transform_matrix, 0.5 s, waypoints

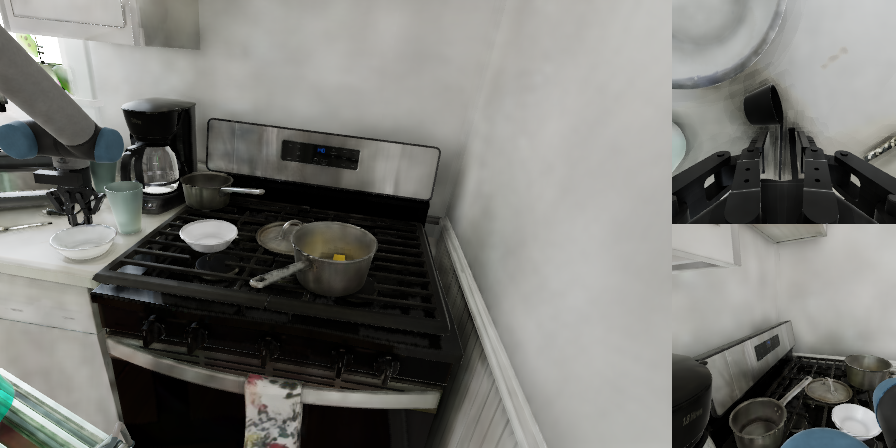R 574 184 26, 0 5 -100, -25 97 5, 26. Camera -242 -554 498, 91 5 -42, 11 -99 11
matrix: -0.968 -0.250 0.002 0.574 -0.250 0.967 0.049 0.184 -0.014 0.047 -0.999 0.026; gripper: 0.026

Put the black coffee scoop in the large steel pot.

matrix: -0.968 -0.250 0.002 0.574 -0.250 0.967 0.049 0.184 -0.014 0.047 -0.999 0.025; gripper: 0.000
